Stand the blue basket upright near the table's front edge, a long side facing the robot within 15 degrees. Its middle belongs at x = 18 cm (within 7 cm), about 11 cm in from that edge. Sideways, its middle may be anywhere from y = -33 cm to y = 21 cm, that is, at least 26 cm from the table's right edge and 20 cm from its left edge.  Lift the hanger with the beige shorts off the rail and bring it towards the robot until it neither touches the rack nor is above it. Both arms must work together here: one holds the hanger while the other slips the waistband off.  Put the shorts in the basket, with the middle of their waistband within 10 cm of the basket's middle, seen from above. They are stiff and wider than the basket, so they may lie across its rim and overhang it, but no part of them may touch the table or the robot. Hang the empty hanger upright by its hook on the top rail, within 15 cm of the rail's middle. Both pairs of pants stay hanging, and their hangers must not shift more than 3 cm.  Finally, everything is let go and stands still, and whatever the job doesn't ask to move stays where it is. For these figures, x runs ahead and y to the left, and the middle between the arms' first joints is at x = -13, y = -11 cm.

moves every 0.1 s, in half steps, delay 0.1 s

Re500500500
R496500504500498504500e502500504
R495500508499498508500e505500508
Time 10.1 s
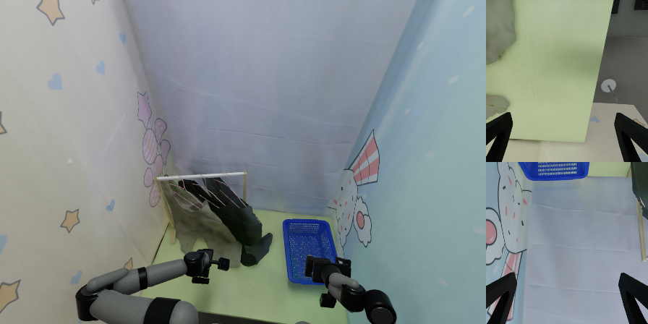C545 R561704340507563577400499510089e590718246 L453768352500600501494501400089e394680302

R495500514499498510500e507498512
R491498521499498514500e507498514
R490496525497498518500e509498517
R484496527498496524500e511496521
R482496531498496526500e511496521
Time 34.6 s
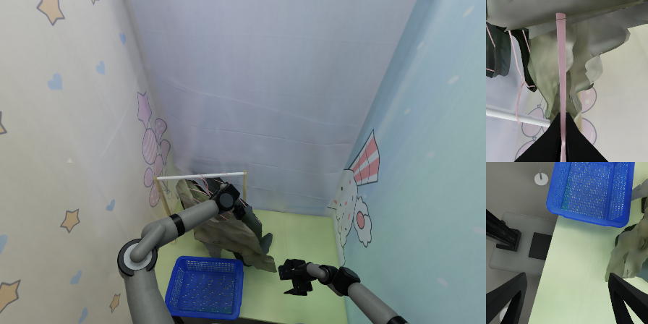C545 R531738331439579500491493599071e588658255 L465705399454583532441498419003e430645313

R525474486489510515500 L505436456504494500497
R521474489491508515500 L499440456502492500497e513456447
R517476489493504518500 L489436457504488500497e516454439
R511474489496502524500 L489432453506490500497
R511478489495502522500e495506486 L495438456506492500497
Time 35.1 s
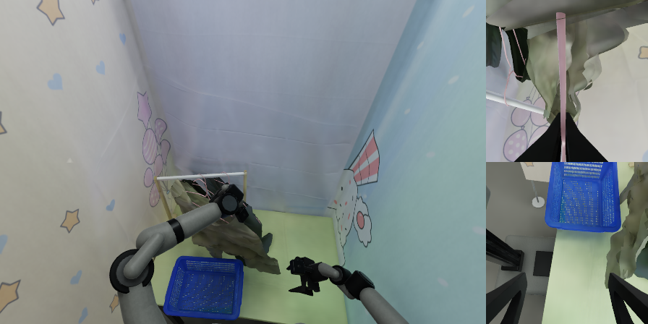C545 R535731331427569504502496600071e586656250 L466693387451582529446498416003e432637303

R511478489495502522500e497508488 L487450447504486500497
R508470493500500526500 L480462439502480500497e512470435
R500464498504496524500 L482468441502482500497e520470433
R503478492499498522500 L482470445504482500497
R503480490498500524500 L486476441506480500497
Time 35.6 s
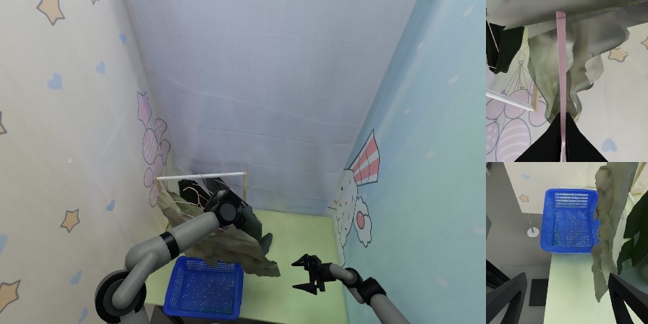C545 R537724333414550511510496599071e586657248 L462685373447582523458499409003e433630288

R503482488498500524500 L482486433502480500497
R495482488498498526500 L474490436502476500497e516484435
R489484491498496526500 L474490434504476500497e521486428
R485486491498496524500 L482484441506478500497
R462490496500492528500 L493490446506484500497
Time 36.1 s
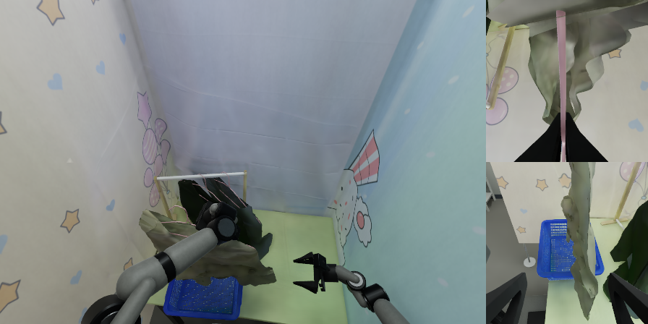C545 R537719334406532515516498599071e587658251 L456685357444582512476498403003e435628277

R446492500502490530500 L486508445502482500497
R446498501500490524500 L483510453502484500497e515498457
R456498505501494518500 L490514475502490500497e520496471
R464496508503498516500 L500510494506496502497
R466498504501498514500 L506514500
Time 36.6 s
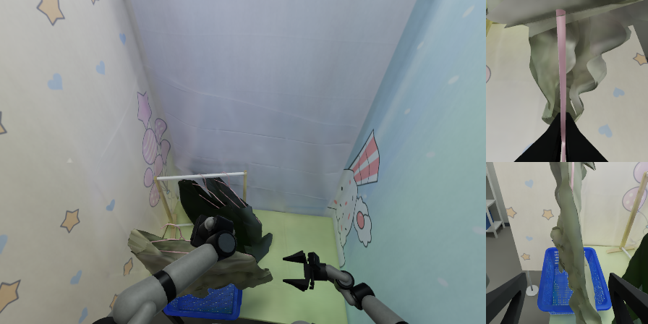C545 R527717335401513511511499599071e590661259 L452688346443582505489498401003e436627268

R472498504501498512500 L502516498
R476496502501498510500 L500512500
R480496501501498508500 L500508502
R484496501502498506500 L502506500502498498497
R484496501502498506500 L502506500e514498495
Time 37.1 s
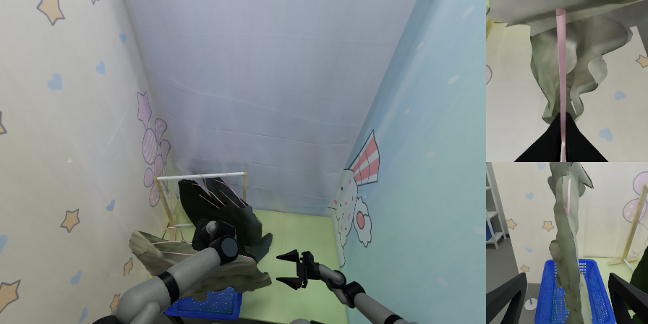C545 R522717337401505511511500599071e591664264 L453692345443582506489500401003e437627268

R486498501500498506500 L500506502e514498495
R486498501500498506500 L502502502
R488496501502498506500 L504498506
R492496501 L504496506
R496496500 L504494506
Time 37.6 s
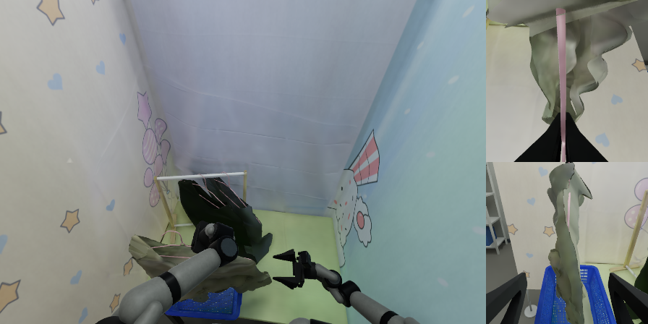C545 R519717337400502509509500600071e592665267 L452695344444583504491499400003e438627268

L504494506
L504496504
L504494506
L504494504
L504496502
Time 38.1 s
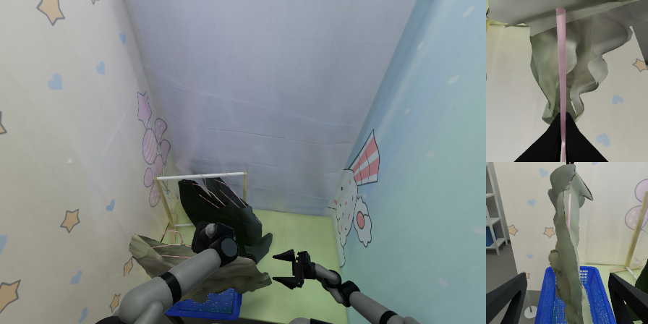C545 R519717337400501509509500600071e592665268 L452695344444582505490499400003e439627268

hold
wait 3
R472498502
R446498503
R430500501
R440502500
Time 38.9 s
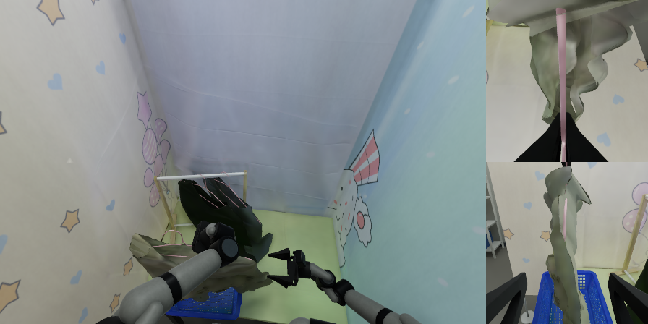C545 R513716338401499511511499599071e592666270 L453694344444582505490499401003e439627268

R454504499
R474504496
R478506495
R478506497
R474504496
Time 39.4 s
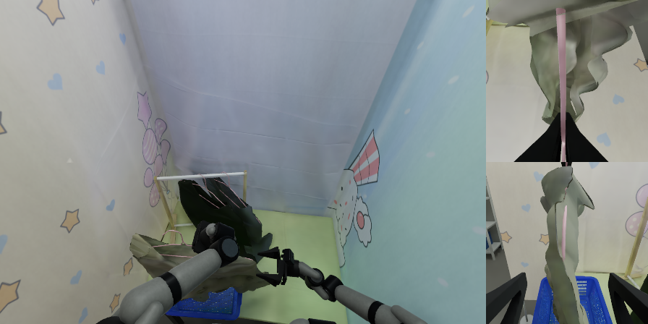C545 R505716339401499511511499599071e592668274 L453694344444582505490499401003e439627268

R478504495
R482504495
R482504495
R482504497
R484506497
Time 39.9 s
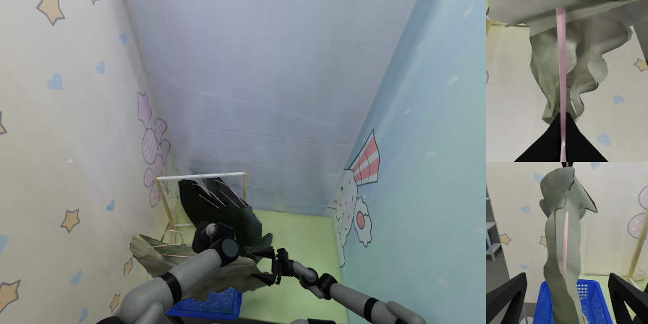C545 R500716340401499511511500599071e592669277 L453694344444582505490499401003e439627268

R490504495500498498460
R494504494500498498460
R496506496500498496460
R498506496500498496463
R498506494500498498479
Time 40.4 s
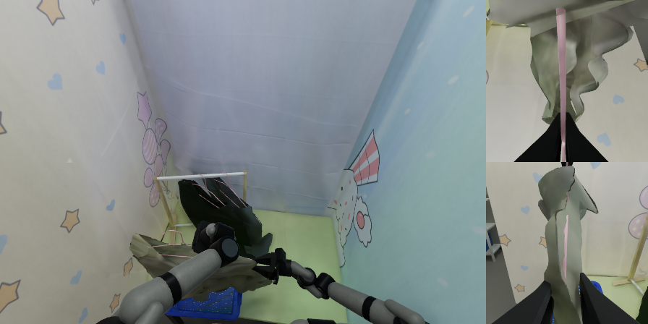C545 R499716340401499511511500599021e592669278 L453694344444582505490499401003e439627268

R498506494500498498480
R498504494500498498480
R498504496500498498480
R500504496
R500504498
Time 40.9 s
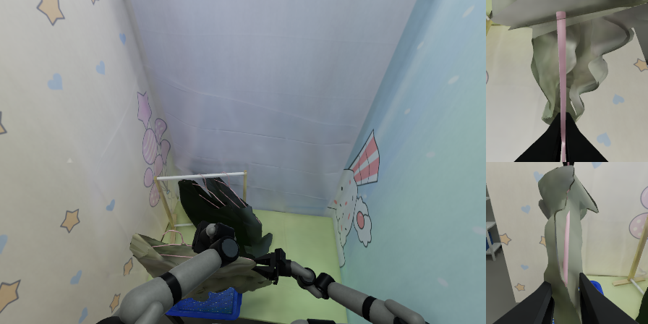C545 R498716339401500510510499599020e592669277 L453694344444582505490499401003e438627268

R500504498
R500504498
R500504498
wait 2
R524502496 L498504500500500496497
R546502493 L496508500499500490497
R564500492 L494512500497500486497
R572496497 L492510503499500486497
R572494497 L492510501499500488497
R572492497 L492512501497500488497
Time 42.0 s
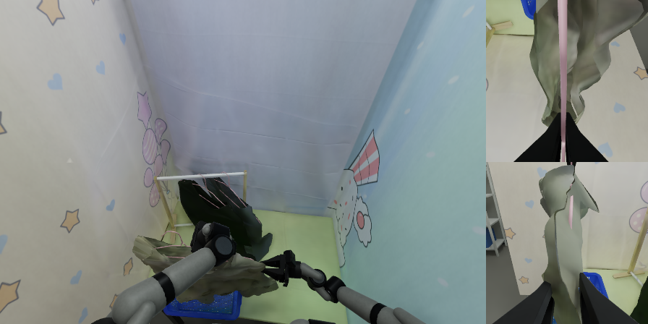C545 R508717337400502509509500600020e592667272 L452696344450586505490500401003e435628268

R572490495 L492512499497500490497
R572490495 L492512499497500490497
R570486497 L492510499497500488497
R568484500506500502490 L492508499497500486497
R554488500506502504490 L492498499497500482497
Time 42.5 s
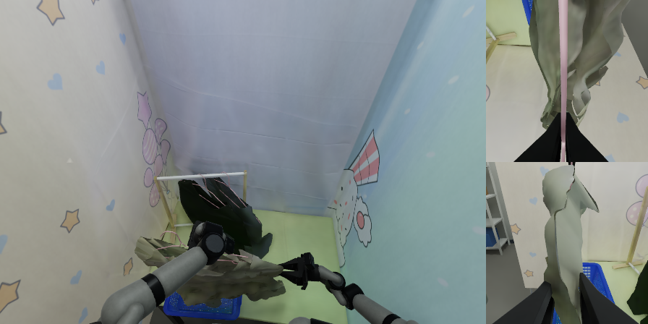C545 R524718335400502509509502600020e592665266 L451697345458590505489501401003e430629266

R540492501506502504490 L492488499496500476497
R498500504506500504490 L498476498496498474497
R468506508506500502490 L504472498494496476497
R443510512 L516478495495498484497
R433508516504502504490 L520486495495498490497
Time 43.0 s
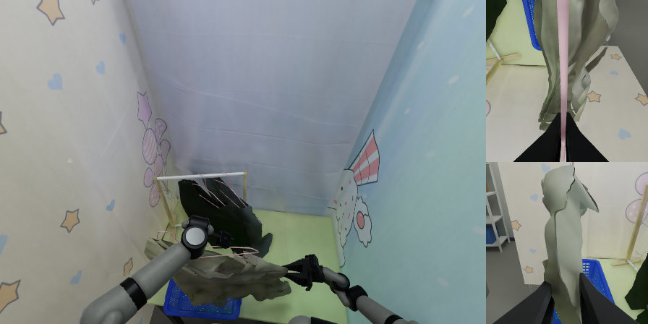C545 R525721335400503509509501600020e592666267 L452692345475597504489501401003e424632264

R443504514 L518494493496500494497
R443506514 L526486494
R437512514 L540478491
R441510512 L540476491
R439508510502502506490 L545474489496500504497
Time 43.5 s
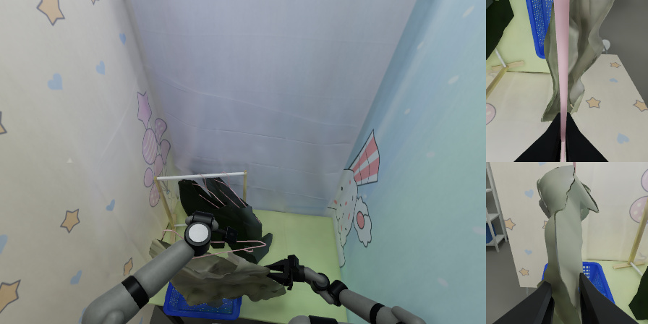C545 R510726337400503509509500600020e593671276 L459687345479598504489502401003e426631264

R439514512502504506490 L550466491497498508497
R450510509502502506490 L546470491499500508497
R473520510502500506490 L528478496499500518497
R487534513 L516478499498498528497
R493546514502500504490e502552530 L508484503500500530497
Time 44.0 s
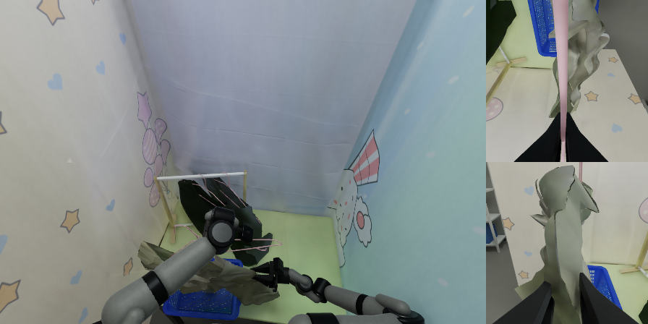C545 R499734337400503508508500600020e592678286 L469679344470595505489501401003e435627266

R493538516504498504490e502548524 L502498502500500524497
R497532516504498502490 L498502502499500518497
R501516508 L494502500499498510497
R499506512502498504490 L496504498499498510497
R499506516504498504490 L494504500499498510497
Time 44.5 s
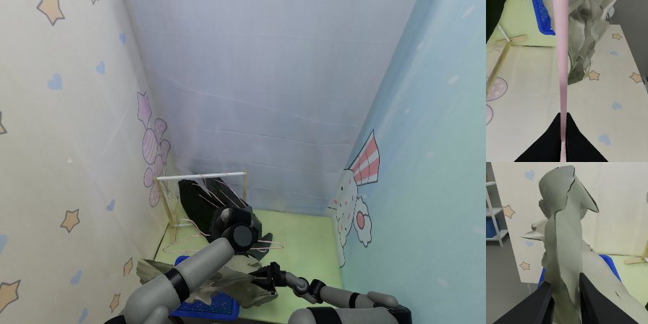C545 R498745338400505505505500600020e592687291 L470678345455589507488502401003e443625268

R499508514504498504490 L496504500497500510497
R498504506504496504490 L494502498497500508497
R499496508504496506490 L494504498496500506497
R497492508506496506490 L496504496
R498494504504496506490 L496504496496498504497
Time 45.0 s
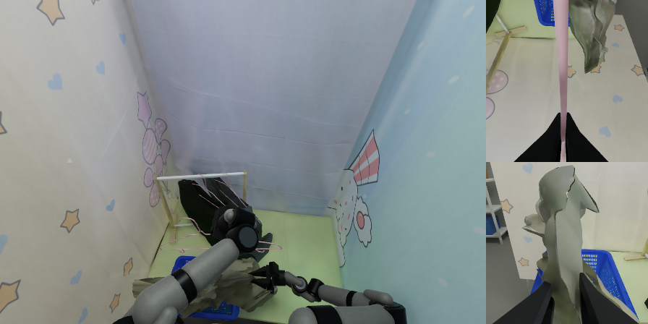C545 R497749340400506504504500600020e591690293 L470678346450586508487502401003e446625267

R498494504504496506490 L496504498498498506497
R498494506504496506490 L496504498498500506497
R498492504504494506490 L498504498
R498488502504496506490
R500484502504496506490 Le512500495
